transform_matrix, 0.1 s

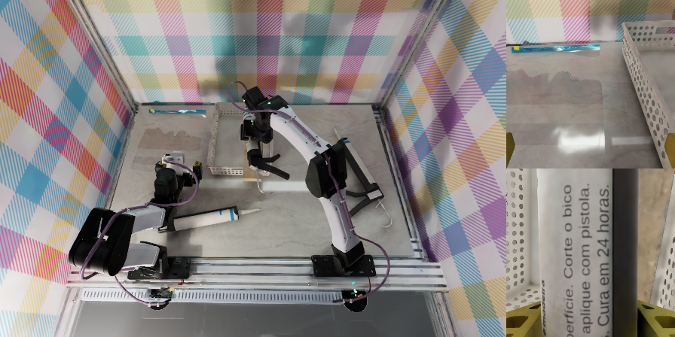R 430 -7 156, 26 25 -93, 6 -97 -25, 49. L 348 249 124, 95 -3 -32, -5 -100 -4, 100. Camera -189 -9 980, 51 0 -86, -1 -100 -1
right matrix: 0.964 0.058 0.260 0.430 -0.010 -0.967 0.254 -0.007 0.267 -0.247 -0.932 0.156; gripper: 0.049
left matrix: 0.315 -0.048 0.948 0.348 -0.049 -0.998 -0.034 0.249 0.948 -0.036 -0.317 0.124; gripper: 0.100

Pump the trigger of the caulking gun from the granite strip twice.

right matrix: 0.955 0.154 0.252 0.413 0.034 -0.905 0.424 -0.012 0.293 -0.396 -0.870 0.215; gripper: 0.007
left matrix: 0.237 -0.181 0.954 0.335 -0.077 -0.983 -0.167 0.205 0.968 -0.034 -0.247 0.146
